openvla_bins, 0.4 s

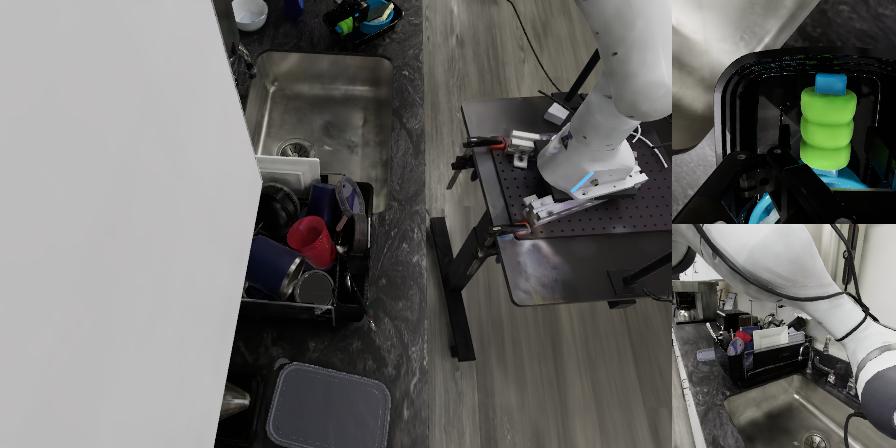R 40 -584 1286, 0 46 89, -59 -72 38, 58. Camera 926, 0 -46 -89

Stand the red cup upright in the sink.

125 144 69 122 116 106 66
